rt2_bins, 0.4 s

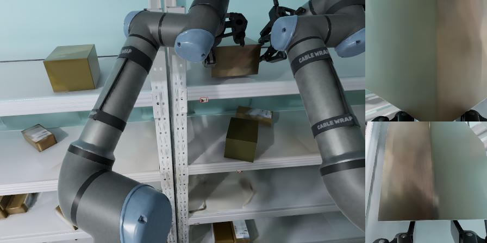R 632 -232 438, 51 52 -69, 75 12 65, 48. L 601 -56 434, 66 -1 -75, -74 -12 -66, 47. Camera -181 -5 696, 83 4 -55, 3 -100 -2

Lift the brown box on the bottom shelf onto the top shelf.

0 136 126 123 128 127 129 117 135 126 123 128 128 130 120
